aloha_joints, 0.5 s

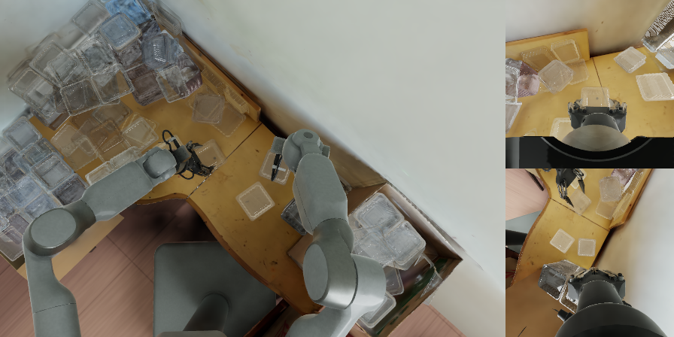R joints 69 69 -144 84 80 -20 -41, 549 -323 236, 8 -8 -99, 95 -29 10, 0. L joints -21 -74 94 -62 -85 25 11, 599 -26 55, 26 -42 -87, -86 -51 -1, 85. Camera 346 -172 1479, 14 -1 -99, -2 -100 0
[-0.368, -1.299, 1.640, -1.082, -1.486, 0.437, 0.189, 0.95, 1.201, 1.203, -2.511, 1.470, 1.391, -0.357, -0.708, 0.00]

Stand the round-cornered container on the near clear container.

[-0.456, -1.261, 1.635, -1.255, -1.565, 0.489, 0.089, 0.92, 1.201, 1.203, -2.511, 1.470, 1.391, -0.357, -0.708, 0.00]
